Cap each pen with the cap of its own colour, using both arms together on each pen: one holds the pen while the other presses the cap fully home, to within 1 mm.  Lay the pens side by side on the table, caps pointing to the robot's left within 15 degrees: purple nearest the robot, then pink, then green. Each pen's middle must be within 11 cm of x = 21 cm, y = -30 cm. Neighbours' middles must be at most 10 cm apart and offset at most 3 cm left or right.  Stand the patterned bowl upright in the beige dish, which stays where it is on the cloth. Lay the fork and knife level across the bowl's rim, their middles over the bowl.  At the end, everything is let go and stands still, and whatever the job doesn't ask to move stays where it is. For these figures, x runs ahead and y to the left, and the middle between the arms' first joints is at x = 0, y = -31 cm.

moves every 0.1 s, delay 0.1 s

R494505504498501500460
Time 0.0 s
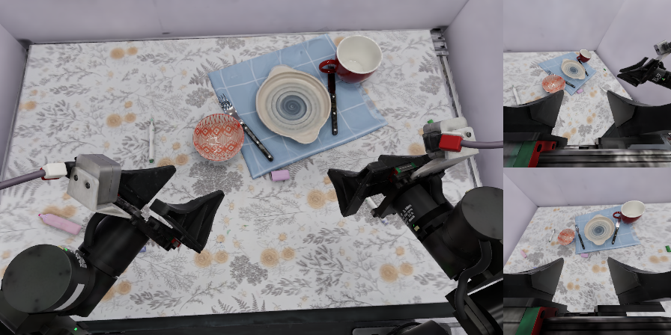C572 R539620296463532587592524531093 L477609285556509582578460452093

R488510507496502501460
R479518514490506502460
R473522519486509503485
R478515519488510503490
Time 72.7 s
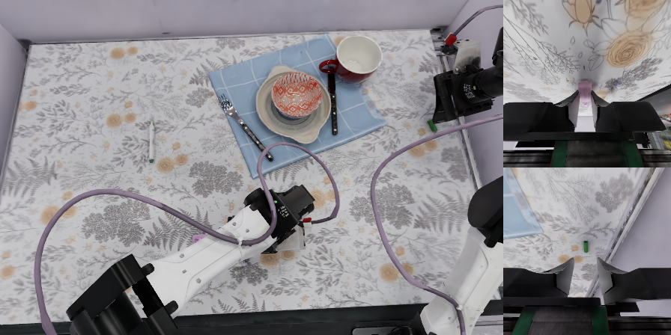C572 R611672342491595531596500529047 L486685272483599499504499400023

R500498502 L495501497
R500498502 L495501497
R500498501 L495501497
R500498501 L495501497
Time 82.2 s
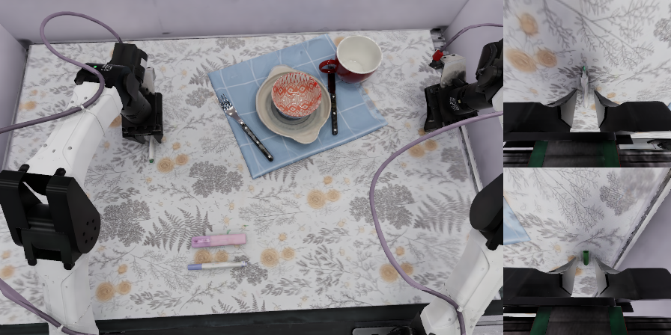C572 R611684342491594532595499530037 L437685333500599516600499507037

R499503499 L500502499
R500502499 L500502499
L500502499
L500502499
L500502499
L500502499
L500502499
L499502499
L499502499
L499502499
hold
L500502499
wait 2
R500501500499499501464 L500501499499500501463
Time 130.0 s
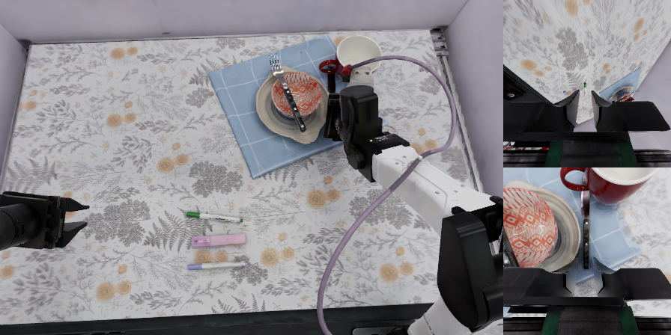C572 R550679343503566575600499497030 L422645278498594534511467594026

R499512503
R499508503
R499506503
R499505503
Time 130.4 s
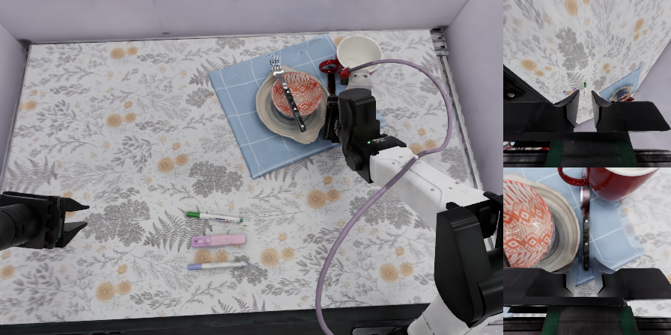C572 R550681343503566575600499497030 L422645278498594534511467594026

R499506502
R499504501
R499502500
hold
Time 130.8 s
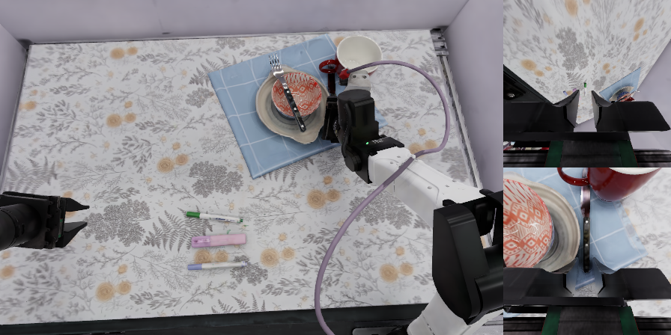C572 R550682344503565576600499496030 L422645278498594534511467594026

hold
R500500500500500501470
R500500500500500501470
R500500500500500500481
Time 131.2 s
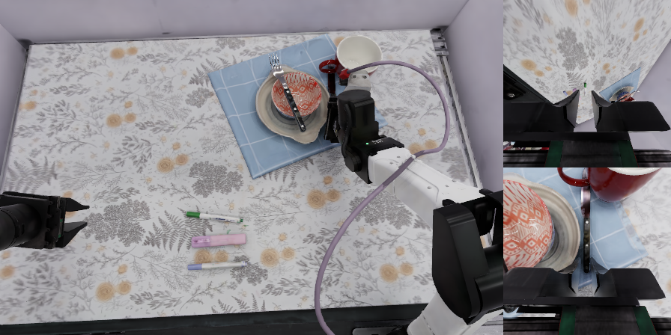C572 R550682344503565576600499497016 L422645278498594534511467594026

R500500499500500500488
R500500499499500500488
R500500499499500500488
R500499494
R500498488
R499496477
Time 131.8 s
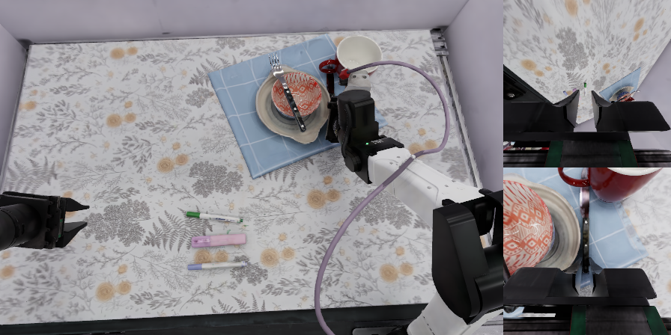C572 R550682344503565576600500497013 L422645278498594534511467594026

R499494466
R499493455
R496491451
R495490454
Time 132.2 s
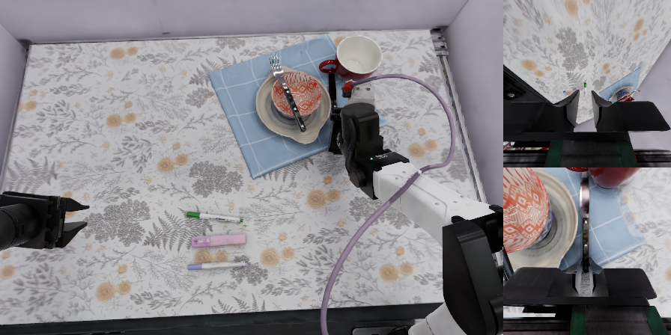C572 R550682333502566576600500498013 L422645278498594534511467594026

R497483456501501500490
R498477458
R500473463502501499490
R499456472503498499490
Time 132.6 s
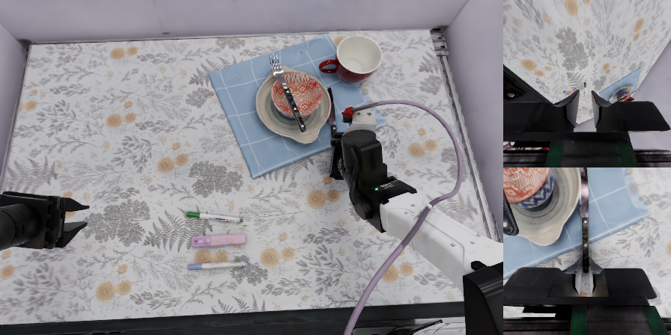C572 R549681320500567574600500500013 L422645278498594534511467594026

R500443479503494499490
R499432491503490500490
R494420503504486501490
R488425523504484500490
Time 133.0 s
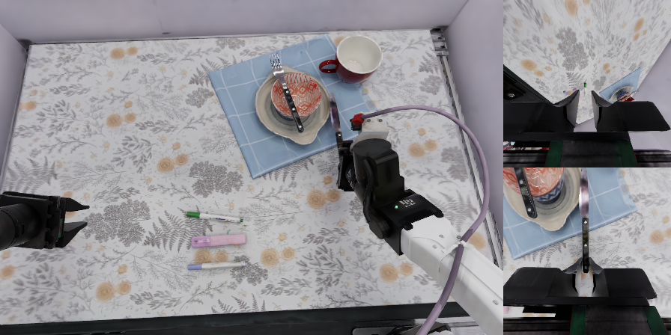C572 R548665314495566575600501506013 L422645278498594534511467594026

R485440533501484499490
R483467535498484498490
R481488536496485497490
R483498533496487497490
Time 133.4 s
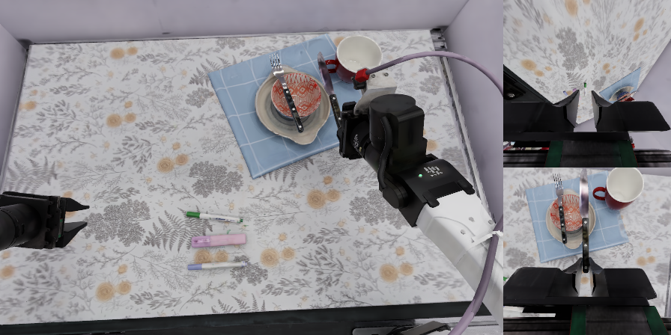C572 R543650326484563576598501520013 L422645278498594534511467594026

R484500532498490498490
R486495531501492499490
R488493529503494500490
R490492525503495500490
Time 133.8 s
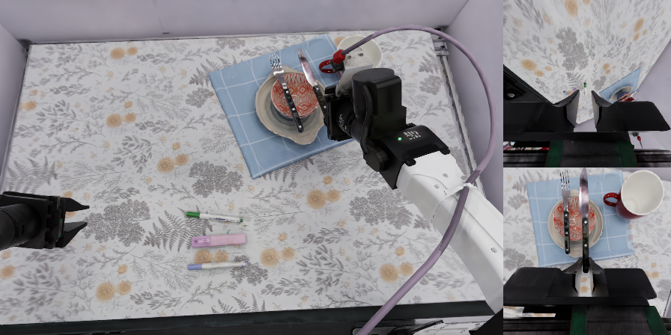C572 R538655334480567571596500527013 L422645278498594534511467594026

R491490523503496500490
R494491518504497500490
R496492513504498500490
R497495508504499500490
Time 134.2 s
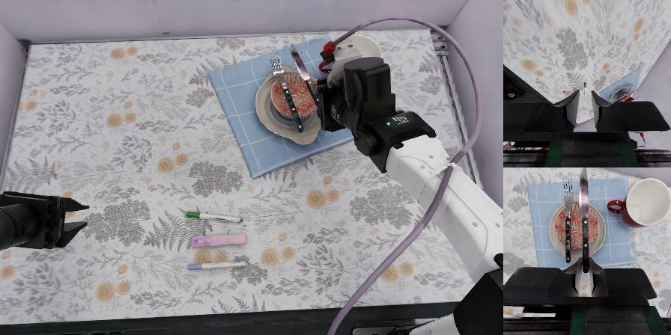C572 R536657339479568570596500529013 L422645278498594534511467594026

R497495508504499501490
R497497508504499501490
R498500508504499501490
R498501506503499500490
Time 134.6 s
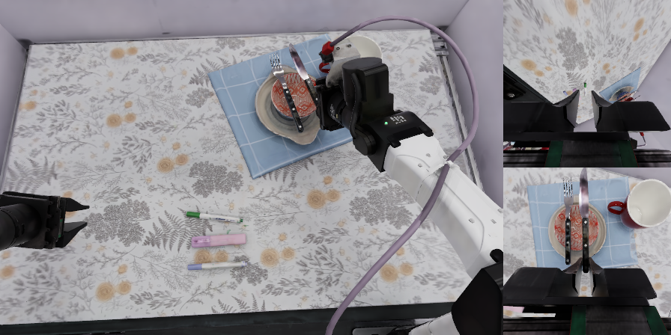C572 R536657340478567571596500529013 L422645278498594534511467594026

R498499505
R498496505
R498494504503499500490
R499493504503499500490
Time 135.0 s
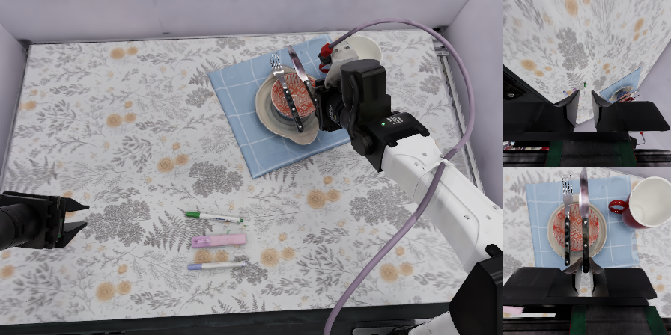C572 R536659340478567571596500529013 L422645278498594534511467594026

R499493504503499500490
R499494504
R499495503
R499495502
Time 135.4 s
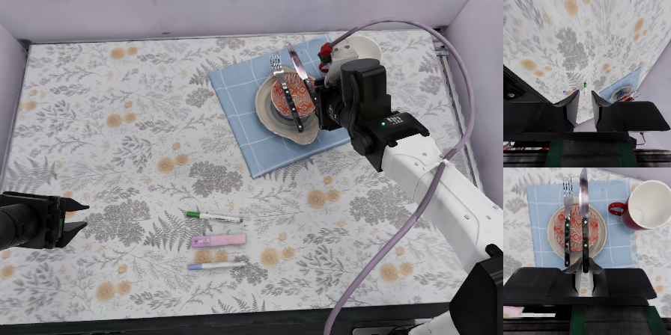C572 R536658341478566572595500530013 L422645278498594534511467594026

R499496501
R499497501
R500497501
R500497501
R500497501
R499497500
R499497501
R500497501
R500497501
R500497501
R500497501
R500497501
R500497500
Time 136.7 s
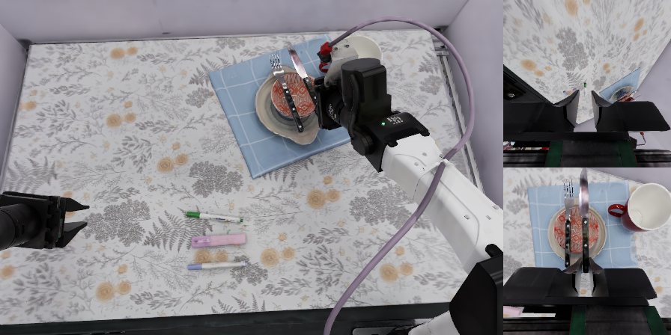C572 R535658341477566572595499530013 L422645278498594534511467594026

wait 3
R498506499
R497512498
R496516498
R498519497
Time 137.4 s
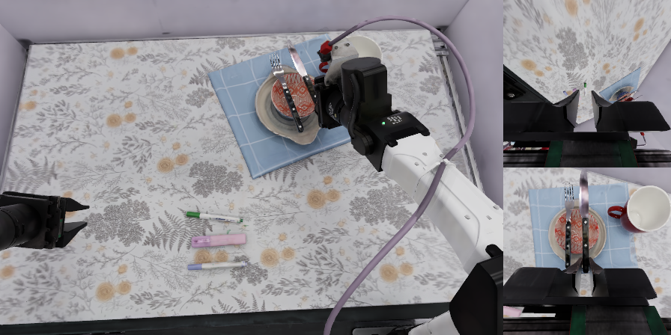C572 R535657342477564573595499530013 L422645278498594534511467594026

R498523495
R498524495
R498525495
R498525495
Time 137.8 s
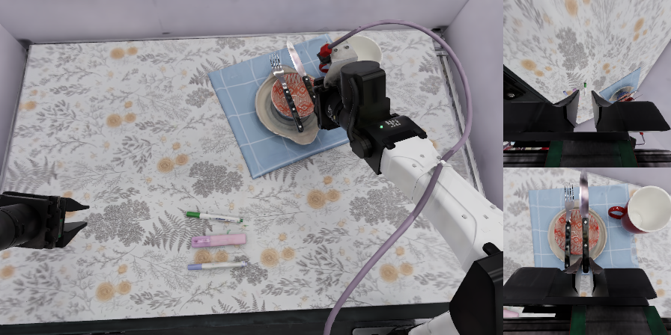C572 R535659342477563574595499530013 L422645278498594534511467594026

R498526495
R498527495497500500490
R498525495497500500490
R499524495496501499490
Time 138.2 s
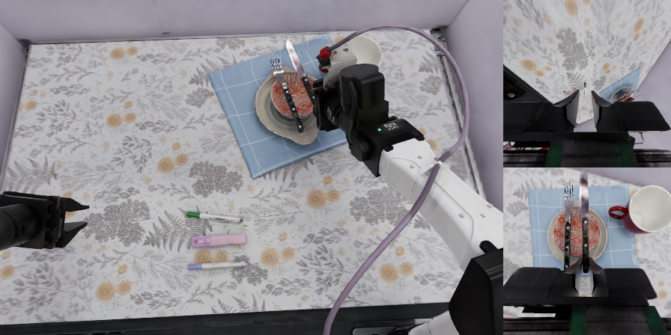C572 R535660342477563574595499530013 L422645278498594534511467594026

R499521495496501499490
R499520495496501499490
R498519495496500499490
R498519495496500499490
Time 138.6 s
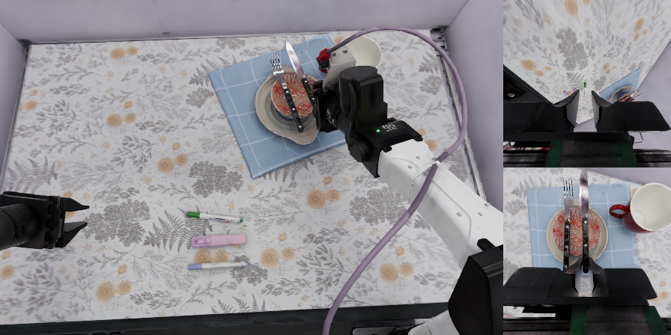C572 R535661342477563574595499531013 L422645278498594534511467594026

R499518495496501500490
R500514495
R501507497
hold
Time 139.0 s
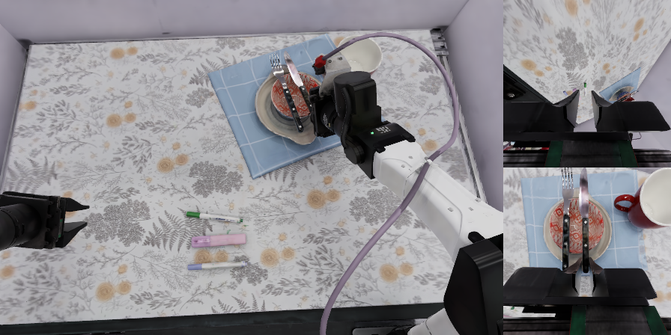C572 R534666340477566572595500531013 L422645278498594534511467594026

hold
hold
R501499500501500499518
R501499500500500499518
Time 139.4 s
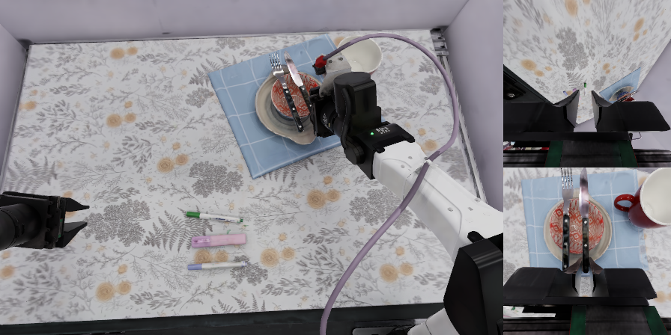C572 R534666341477565572595501530013 L422645278498594534511467594026

R501499500500500499516
hold
hold
hold
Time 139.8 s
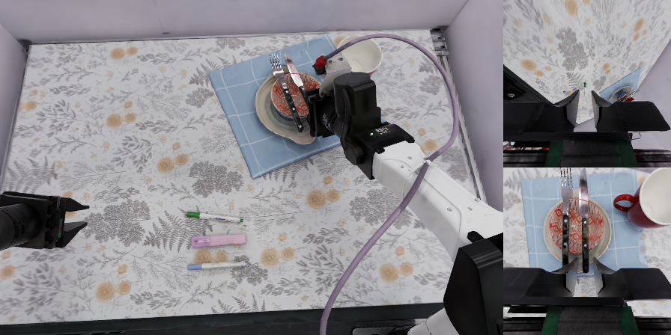C572 R534666341477565572596500530030 L422645278498594534511467594026

hold
R500494499
R500488500
R500479500
R500469501
R500460502
R500456500
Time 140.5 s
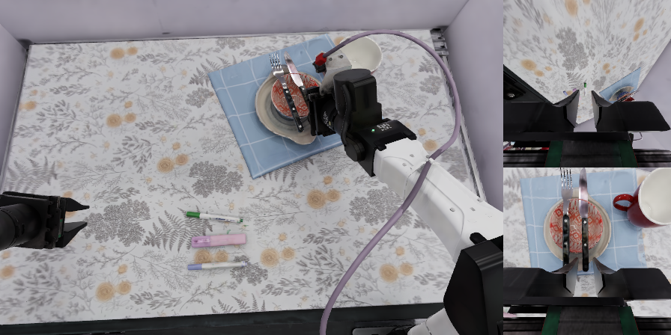C572 R534663341478567571596500530030 L422645278498594534511467594026

R506452491
R511450483
R518455472
R523460466
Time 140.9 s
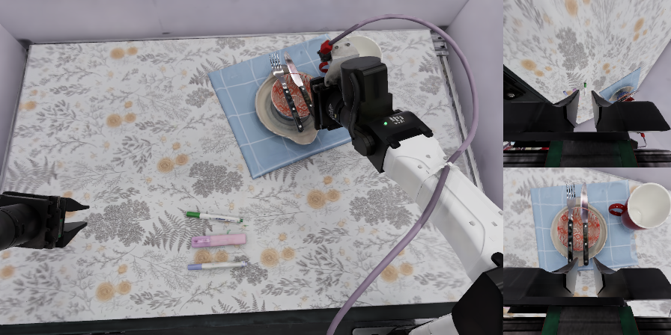C572 R535654338478566572596500530030 L422645278498594534511467594026

R526470464
R529483459
R529491458497498500500
R526494458497498500500
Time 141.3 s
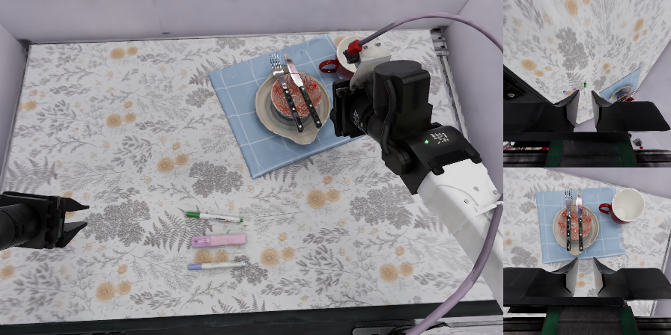C572 R544643328479564574596499528030 L422645278498594534511467594026

R524493459498497500500
R520492464499497501500
R517494468499497501500
R514497473498497501500
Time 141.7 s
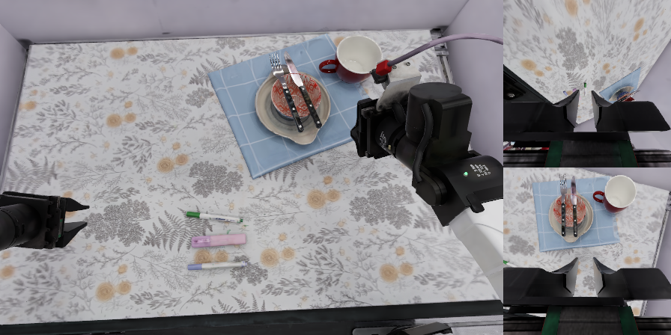C572 R552639318479563574596499528030 L422645278498594534511467594026

R511500477497497501500
R509501480497497501500
R507502482497497501500
R506502484498497501500
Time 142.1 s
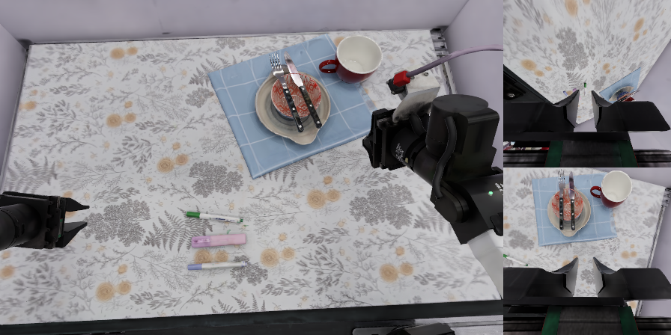C572 R555638313479564574596499528030 L422645278498594534511467594026

R505501485498497501500
R505501486
R506501487
R505502488
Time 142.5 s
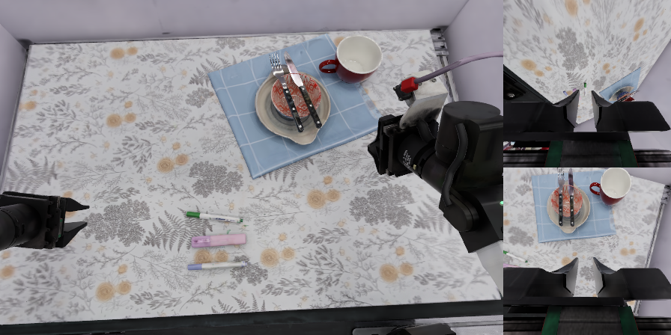C572 R557637311479564574596499528030 L422645278498594534511467594026

R503503490
R501503492
R500503493
R500503494
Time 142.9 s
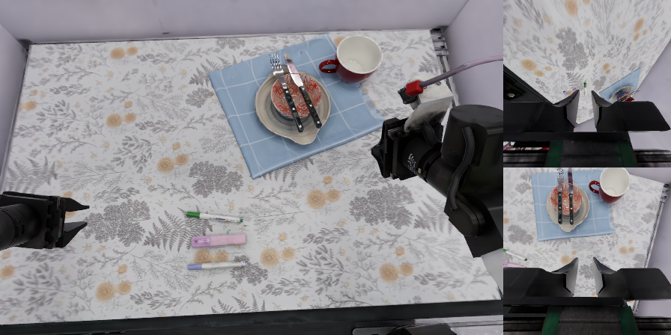C572 R558637310479564573596499529030 L422645278498594534511467594026

R500503495
R500503495
R500502495
R500501497
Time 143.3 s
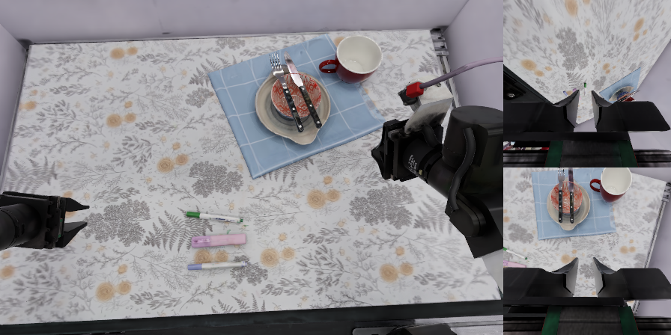C572 R558638309478565573596500530030 L422645278498594534511467594026

hold
hold
hold
hold
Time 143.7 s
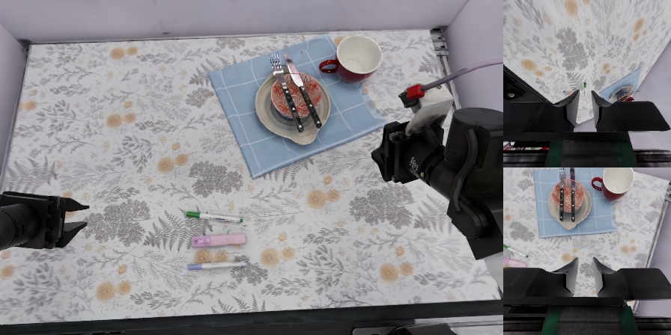C572 R558638308476565572595500531030 L422645278498594534511467594026

hold
hold
hold
hold
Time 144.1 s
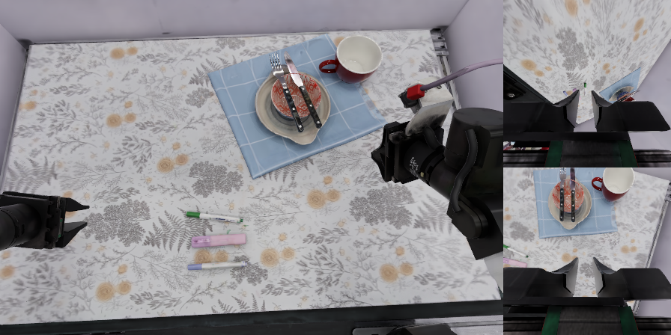C572 R558638308476565572595500531030 L422645278498594534511467594026

hold
hold
hold
hold
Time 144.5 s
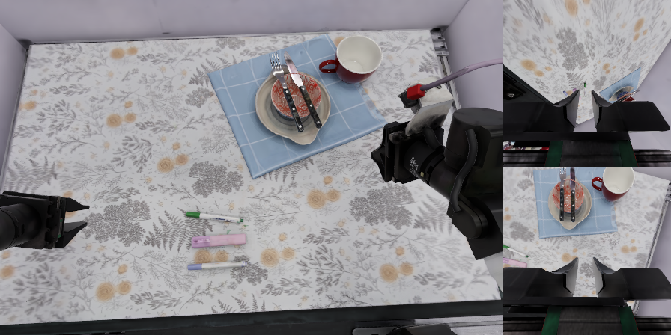C572 R558638308476565572595500531030 L422645278498594534511467594026

hold
hold
hold
hold
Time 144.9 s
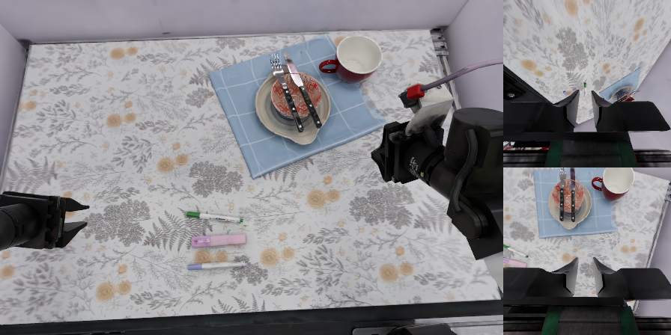C572 R558638308476565572595500531030 L422645278498594534511467594026

done
